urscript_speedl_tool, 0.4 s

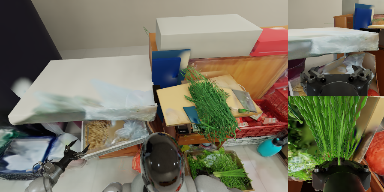R 397 1262 354, -8 80 60, -99 0 -14, 6. L -420 832 400, 35 25 90, 93 -1 -36, 97. Camera 1527, -2 72 69, 100 3 0

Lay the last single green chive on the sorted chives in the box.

speedl(in_tool([0.022, 0.002, 0.031, 0.00, 0.00, -0.01]), a=5) # right
rq_move(249) # right
speedl(in_tool([0.000, 0.000, 0.000, 0.00, 0.00, 0.00]), a=5) # left
rq_move(0) # left
